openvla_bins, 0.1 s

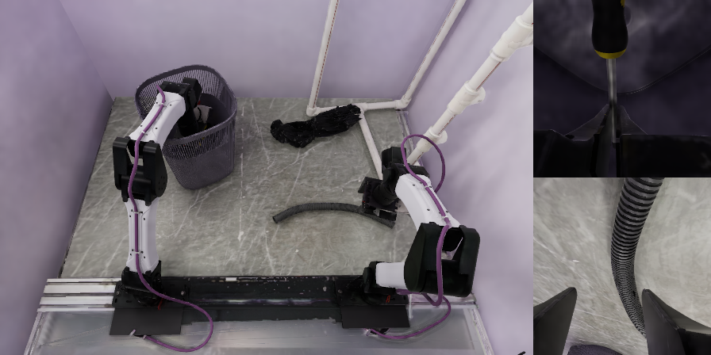R 291 73 982, 1 34 94, -23 92 -33, 60. L -241 -71 1026, -1 47 88, 97 23 -11, 6. Camera 943, 3 -51 -86

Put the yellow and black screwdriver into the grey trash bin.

128 128 128 128 128 128 169 128 129 130 127 128 128 0
